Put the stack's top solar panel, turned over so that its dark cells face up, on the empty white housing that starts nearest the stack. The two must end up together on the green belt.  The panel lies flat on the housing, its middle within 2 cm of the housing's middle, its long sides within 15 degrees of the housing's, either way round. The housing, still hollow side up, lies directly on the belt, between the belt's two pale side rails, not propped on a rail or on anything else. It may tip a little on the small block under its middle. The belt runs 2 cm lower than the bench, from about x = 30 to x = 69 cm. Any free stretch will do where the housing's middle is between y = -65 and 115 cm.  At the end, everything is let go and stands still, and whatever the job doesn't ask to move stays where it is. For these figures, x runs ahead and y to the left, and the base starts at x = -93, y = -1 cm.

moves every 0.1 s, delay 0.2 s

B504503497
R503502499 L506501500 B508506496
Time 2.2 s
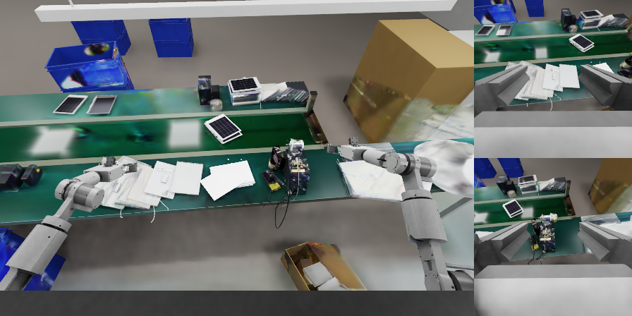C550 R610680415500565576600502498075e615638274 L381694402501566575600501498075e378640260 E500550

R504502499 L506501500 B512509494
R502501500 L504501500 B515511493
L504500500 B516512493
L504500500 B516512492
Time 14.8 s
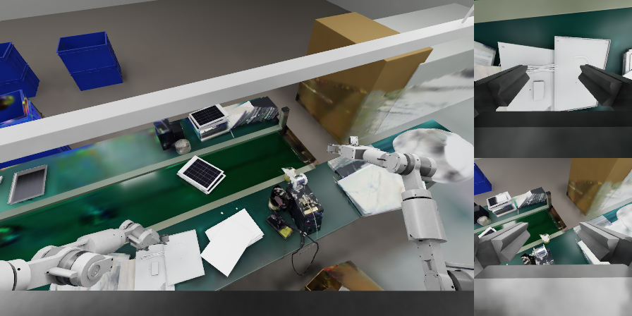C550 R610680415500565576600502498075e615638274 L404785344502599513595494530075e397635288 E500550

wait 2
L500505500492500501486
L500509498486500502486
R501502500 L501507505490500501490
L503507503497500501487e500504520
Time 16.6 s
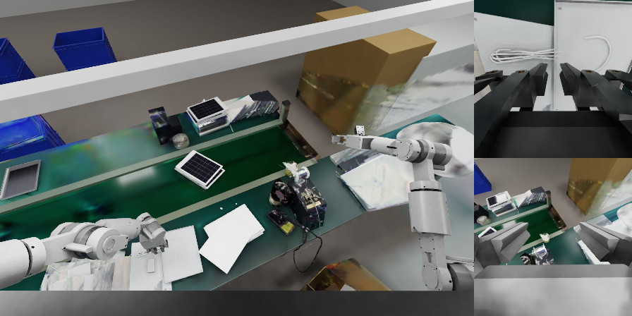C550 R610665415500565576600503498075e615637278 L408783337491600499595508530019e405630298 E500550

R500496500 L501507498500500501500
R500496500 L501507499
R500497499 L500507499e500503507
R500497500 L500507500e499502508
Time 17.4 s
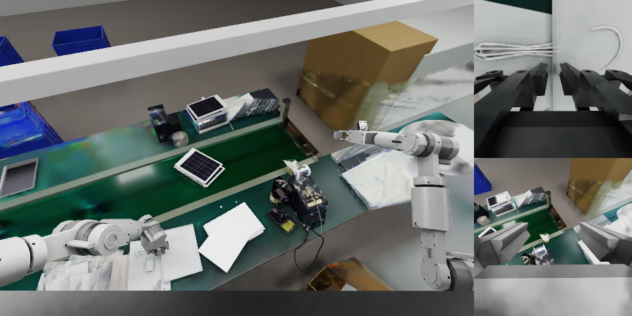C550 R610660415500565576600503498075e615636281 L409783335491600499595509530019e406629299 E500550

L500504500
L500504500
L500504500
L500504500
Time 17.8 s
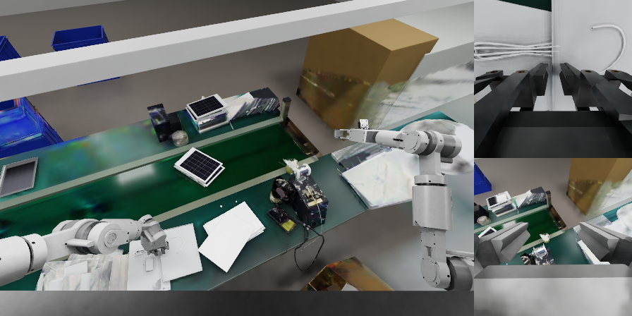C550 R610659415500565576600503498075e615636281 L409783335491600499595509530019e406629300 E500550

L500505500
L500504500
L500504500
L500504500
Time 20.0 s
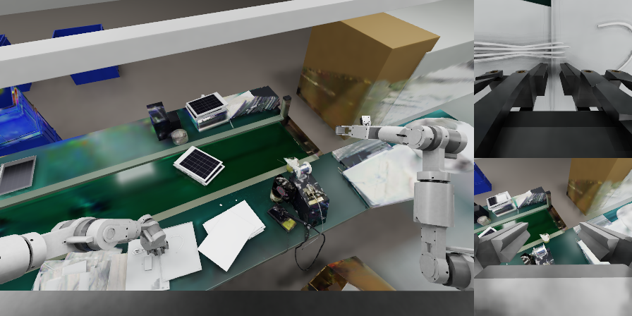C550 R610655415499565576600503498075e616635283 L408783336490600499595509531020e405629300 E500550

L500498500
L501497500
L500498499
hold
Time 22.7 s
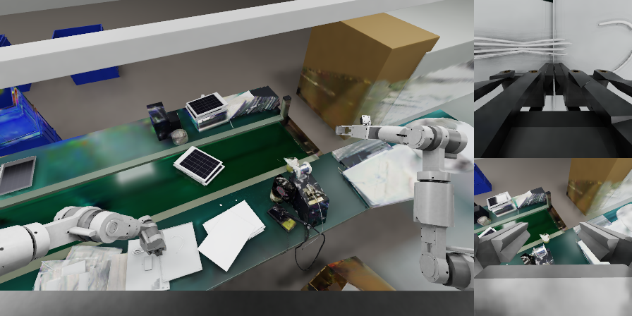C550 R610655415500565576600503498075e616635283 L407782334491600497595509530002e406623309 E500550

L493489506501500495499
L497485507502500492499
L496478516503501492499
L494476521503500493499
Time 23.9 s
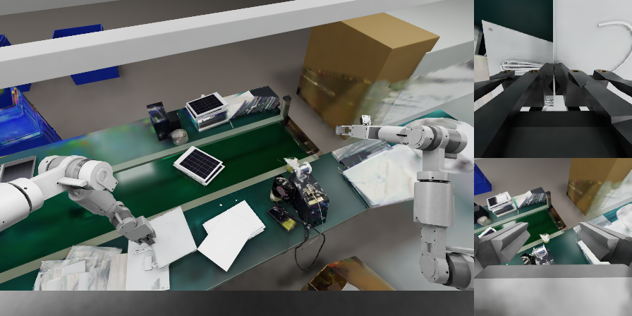C550 R610655415500565576600503498075e616635283 L401769344507600502587493548002e398605329 E500550

L499498506500495500499
L499498505500495500499e494498502
L499499504500497500499
L499499504500500500499
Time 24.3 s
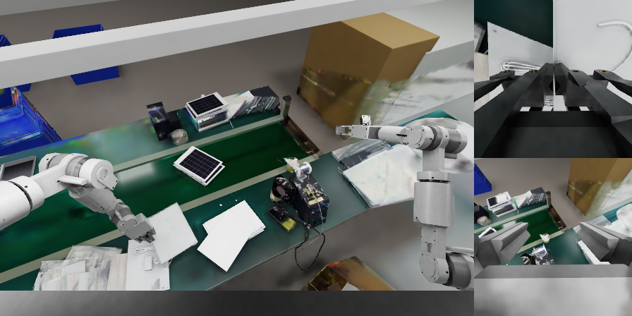C550 R610655415500565576600503498075e616635283 L400768347507600503582493557002e398604330 E500550

L499499504500496500499
L499499504500496500499
L500499503500497500499
L500499503500497500499
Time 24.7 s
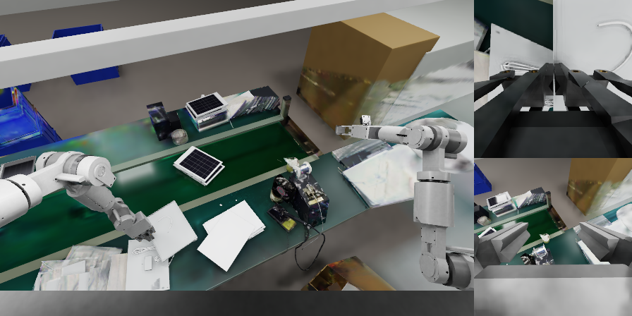C550 R610655415500565576600503498075e616635283 L400767347507600503580493559002e397604331 E500550

L499499504500497500499
L499499504500497500499
L499499504500497500499
L499498504501497500499
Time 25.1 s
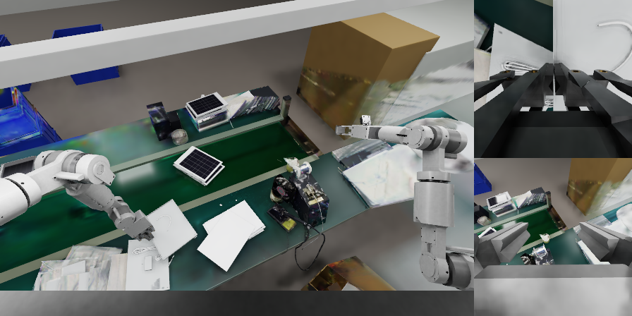C550 R610655415500565576600503498075e616635283 L399766348506600503577493563002e397603331 E500550

L499498504501497500499
L499499505500497500499
L500500502
hold
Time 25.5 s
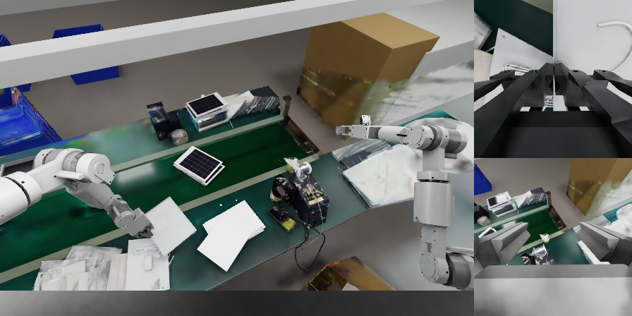C550 R610655415500565576600503498075e615635283 L399766349506600503574493567002e397602332 E500550

hold
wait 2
L498501506500496500499
L495501512500493500499
L494500513500492500499
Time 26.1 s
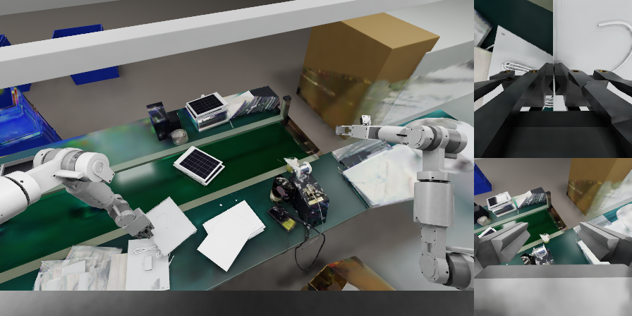C550 R610655415500565576600503498075e616635283 L399766351506600504572493569002e395602332 E500550

L496500508500495500499
L496501508500495500499
L495502511500492500499
L494502512500492500499
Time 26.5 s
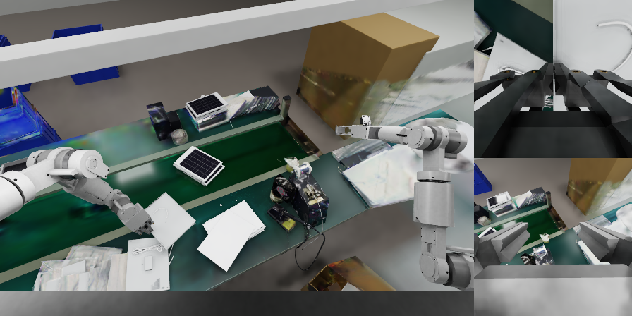C550 R610655415500565576600503498075e615635283 L397765356506600504565493575002e391603331 E500550

L496501507500495500499
L496501507500494500499
L495502511500492500499
L494502512500492500499
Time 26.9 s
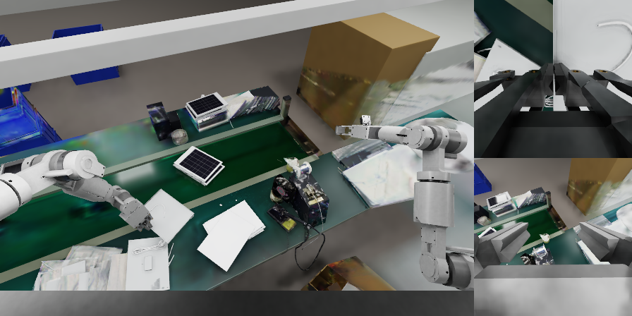C550 R610655415500565576600503498075e615635283 L395766360505600505557493582002e388606330 E500550

L496501507500495500499
L496502507500494500499
L495502511500492500499
L495502512500491500499
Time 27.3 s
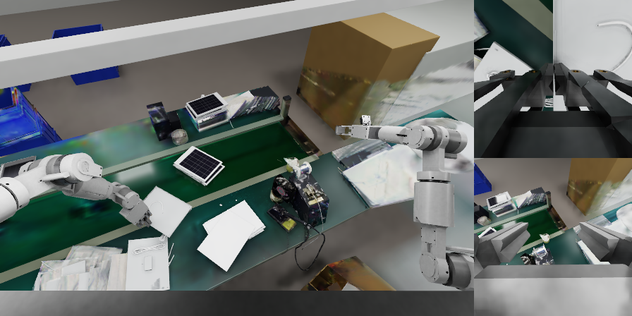C550 R610655415500565576600503498075e615635283 L393766365505600506548493587002e386609327 E500550

L497502507499494500499
L497503506499494500499
L495503509500491500499
L495504509500490500499e499508503
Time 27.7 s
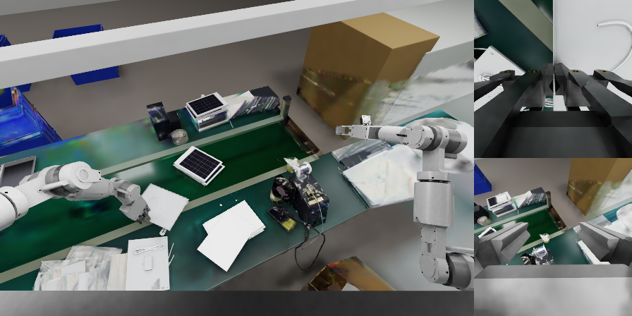C550 R610655415500565576600503498075e615636284 L390766371504600507538493592002e386614322 E500550

L497503508500494500499e499507502
L496503509500495500499
L495504510500491500499
R500498500 L495504513500490500499
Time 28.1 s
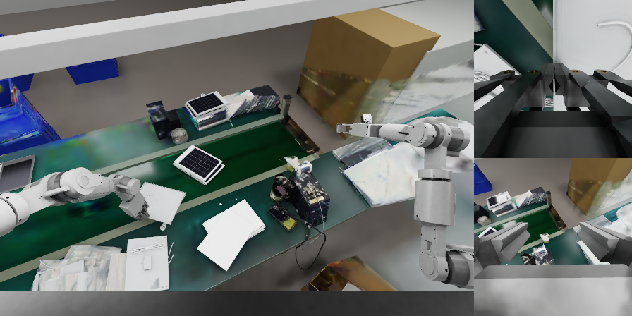C550 R610652414500565576600503498075e616635285 L388764374503600507527492596002e386616320 E500550

R500498500 L497503508500494500499
R500497500 L497503509500494500499
R500495499 L495504511500490500499
R500497500 L495506513500489500499
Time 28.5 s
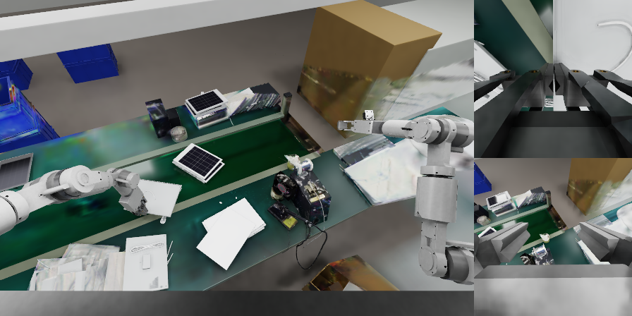C550 R610648415499565576600503499075e616634287 L387760377502600506515493599002e386615321 E500550

R500497500 L497504508500494500499
R500495500 L497504509500493500499
R500494499 L495504511500489500499
R500496499 L494506513500489500499
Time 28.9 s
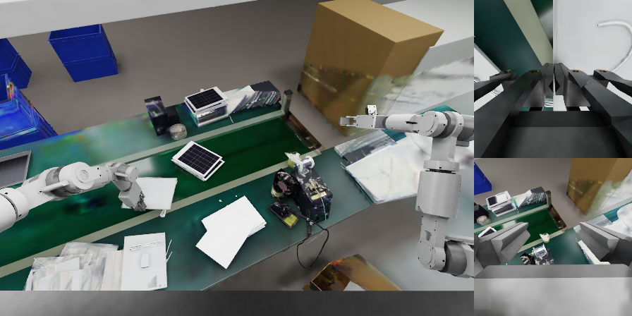C550 R610642415499565576600503499075e616633290 L385756382501600506501494600002e386614323 E500550

R500496500 L497504508500494500499
R500496500 L497505508500493500499
R500493499 L496505511500489500499
R500495500 L495507512501488500499
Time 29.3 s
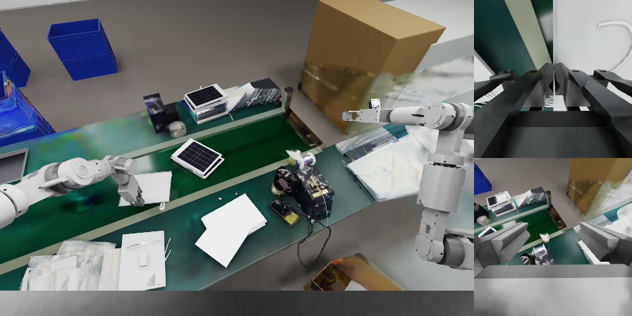C550 R610637414499565576600502499075e616632294 L383752386501600507487494599002e386612325 E500550

R500495500 L495508512500487500499
R500494499 L495508511500487500499
R500494500 L496507512500489500499e501519503
R501494500 L497509510500489500499e502521501
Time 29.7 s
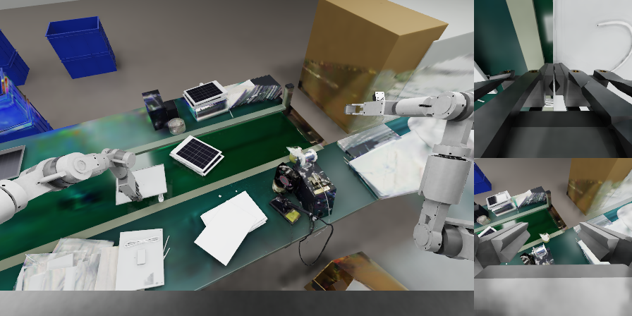C550 R610629414499565576600502499075e616628300 L381746391499600507468493594002e386610326 E500550

R500494499 L496510509500486500499
R500493499 L497509507500489500499
R500492499 L498509508500489500499
R500491500 L496510509500485500499
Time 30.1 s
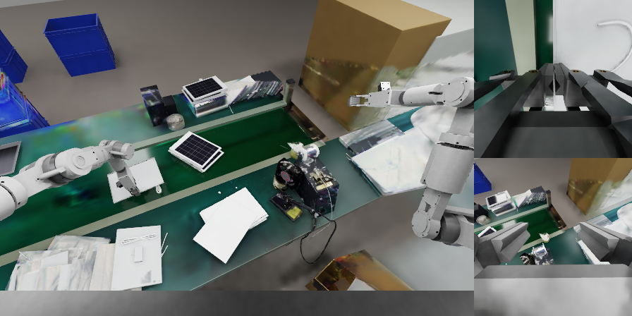C550 R610621415499565576600502499075e616625306 L379741395498600507451493587002e386608328 E500550

R500493500 L497509507500490500499
R501493499 L498510505500496500499
R501491499 L498512506500497500499e497509507
R500492499 L498513507e496511508
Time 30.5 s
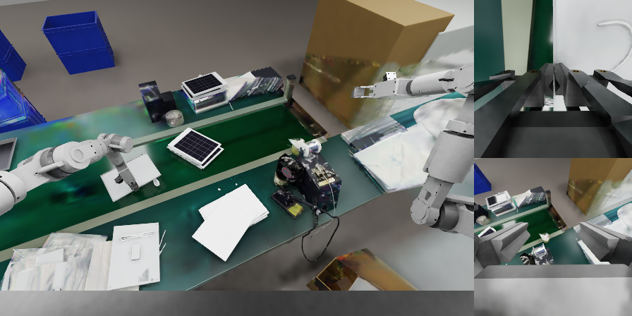C550 R611613415500565576600503498075e616621312 L378736398497600507438493578002e385605330 E500550

R500493500 L498514505
R500493499 L499515503
R500492499 L499515503
R501492500 L500510502
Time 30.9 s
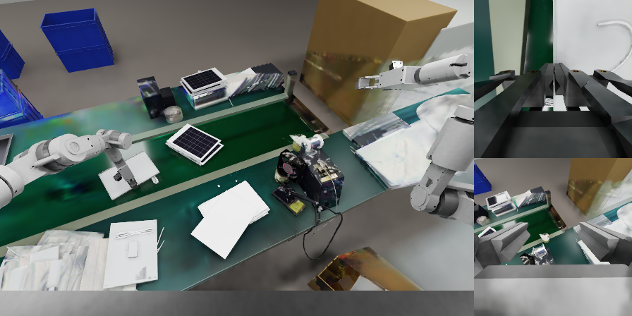C550 R610605415500565576600503498075e616615318 L377734399497600506437493577002e384602332 E500550

R501493499 L500508501
R500492499 L500507500
R500494500 L500508500
R500494500 L500506500
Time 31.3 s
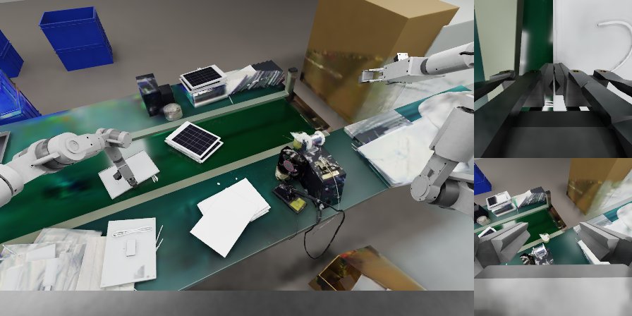C550 R611600415500565576600503498075e616612321 L377733400497600506437493578002e384602333 E500550

R500497499 L499504500500499500519
R500497499 L499501501500499500519
R500497500 L500501500500500500516
R500498500
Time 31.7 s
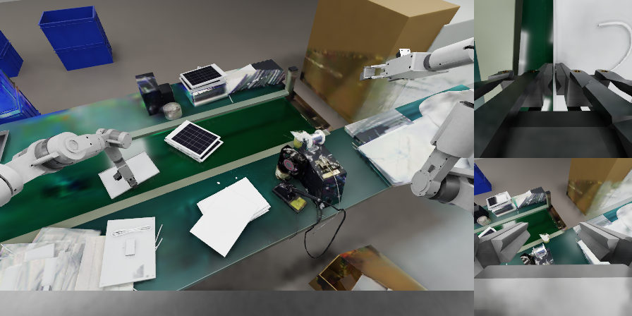C550 R611598414500565576600503498075e616611323 L377734400497600506437493577016e384602333 E500550

hold
hold
hold
L500486500
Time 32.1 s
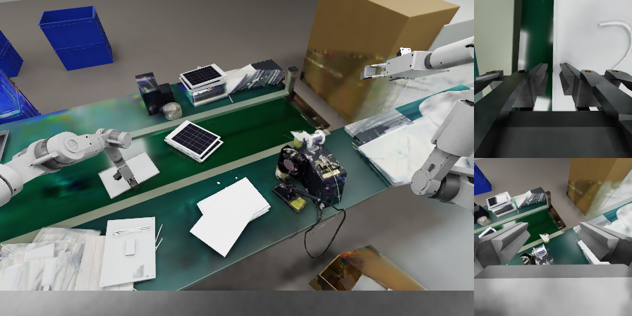C550 R611597414500565576600503498075e616610323 L377734400497600507437493577019e383599334 E500550

L500471501
L514465488499494494507
L528468474498489488507
R500503500 L533462466497486484506e463412530
R500505500 L536460467497486483500e468435514
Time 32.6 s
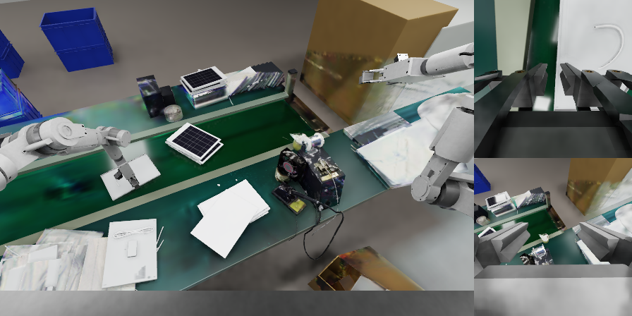C550 R611601414500565576600502498075e616613321 L382729396504600504432499573024e378586339 E500550

R500504500 L533465472497487485500
R500502500 L534469472496488486500
L531471471496488486500
L532470473497487486500
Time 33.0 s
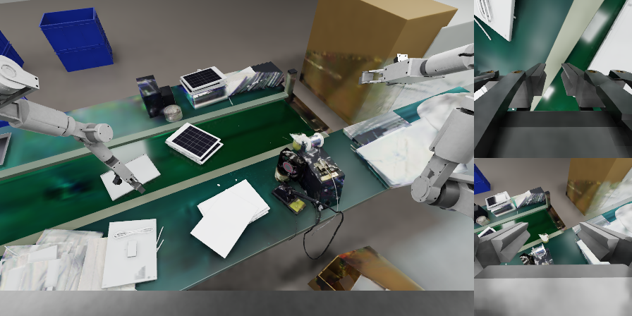C550 R611602414500565576600502498075e616613320 L397714381526597501421521558025e365562345 E500550

L532470473497487486500e477478494
L533470471496488486500e476482492
L533471471496487486500
L531471472497488486500
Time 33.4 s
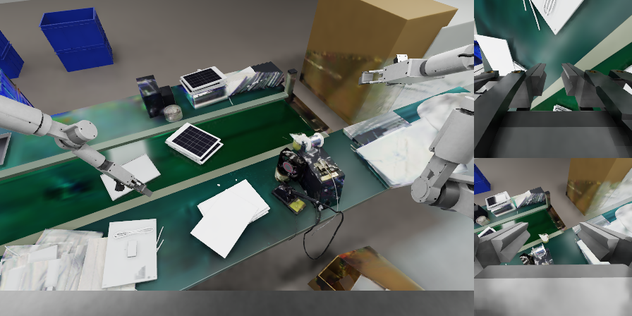C550 R611602414500565576600502498075e616614320 L411702369545589503418540541025e353554342 E500550

L517482485498493491500
L504495497500498498500
Le504497502
hold
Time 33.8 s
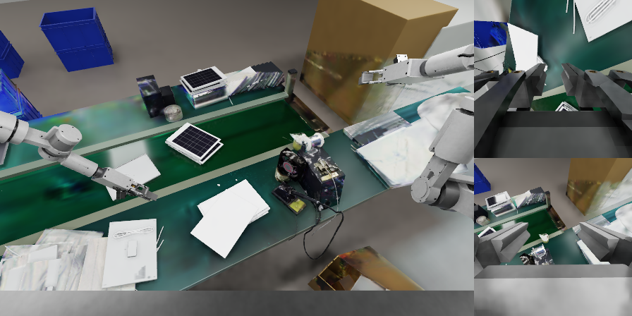C550 R611602414500565576600502498075e616614320 L419695362556582507420552530025e344552338 E500550

hold
hold
hold
hold
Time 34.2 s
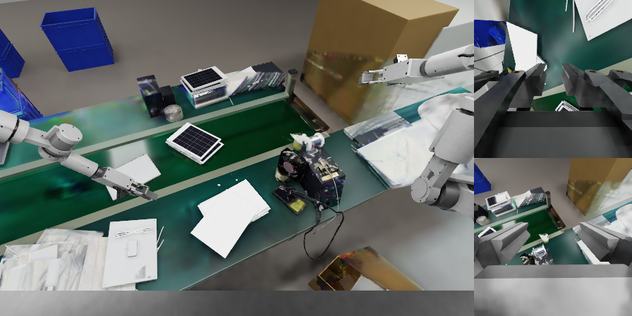C550 R611602414500565576600502498075e616614320 L419695362556583507420552530025e345552338 E500550

L502502498499500499500e500503500
L508509491497500497500e501513500
L515519481494499495500e503526499
L524527472491498493500e505539497
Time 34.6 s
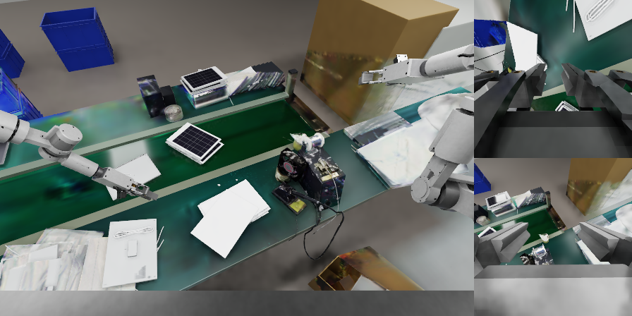C550 R611602414500565576600502498075e616614320 L421696361557582506421554530025e345556337 E500550

L531530466490497490500e505548493
L537530462490495487500e504556487
L540529461490492484500e503562479
L536527466491489483500e501564471
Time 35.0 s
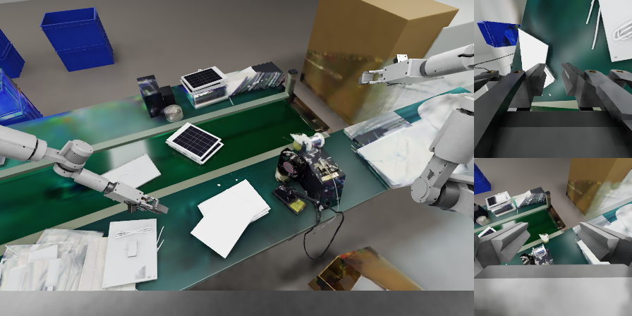C550 R611602414500565576600502498075e616614320 L434708348569572498429568519025e346574334 E500550

L532522475492485484500e500561465
L524520480495483485500e499557459
L514518487497482486500e498551456
L502517494498482489500e498543456
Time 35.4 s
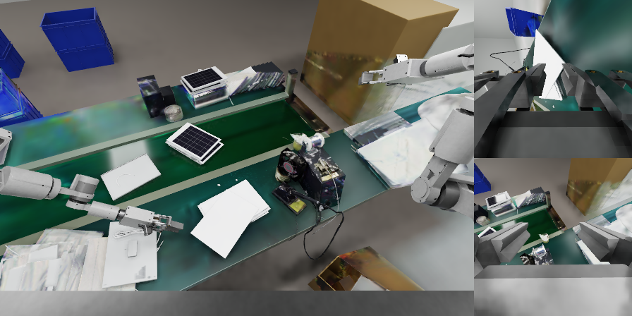C550 R611602414500565576600502498075e616614320 L448718338584553508446584501025e347599321 E500550

L495515497499483492500e497533460
L492512499500487495500e498522469
L494507498500492498500e498512481
L497503498499497500500e498503493
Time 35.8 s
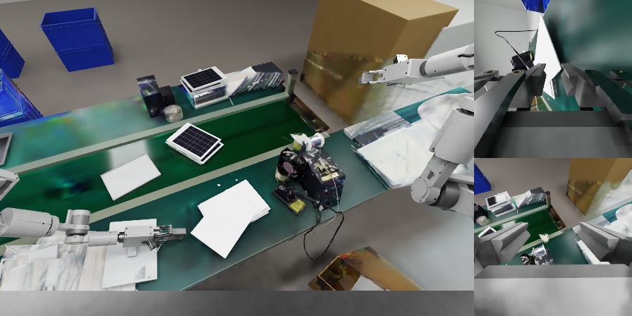C550 R611602414500565576600502498075e616614320 L447724336586542528459591489025e346614306 E500550

hold
hold
hold
hold
